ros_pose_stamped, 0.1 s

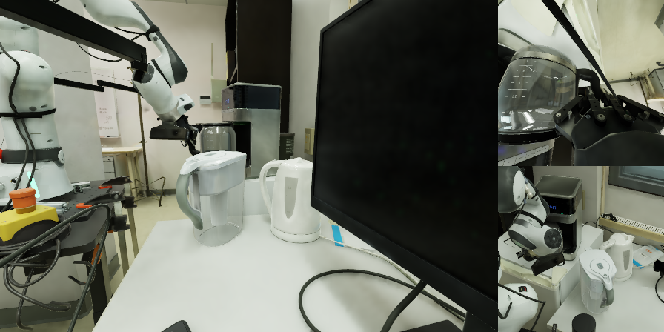R 456 148 139, 42 61 -67, -83 55 -2, 20. Camera 364 -817 221, 34 92 -19, 94 -34 0
pose: {position: {x: 0.4564, y: 0.1482, z: 0.1395}, orientation: {x: -0.437, y: 0.803, z: 0.184, w: 0.361}}
gripper: {position: 0.0202}

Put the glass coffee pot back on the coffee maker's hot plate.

pose: {position: {x: 0.4966, y: 0.1417, z: 0.1344}, orientation: {x: -0.420, y: 0.811, z: 0.187, w: 0.361}}
gripper: {position: 0.0000}
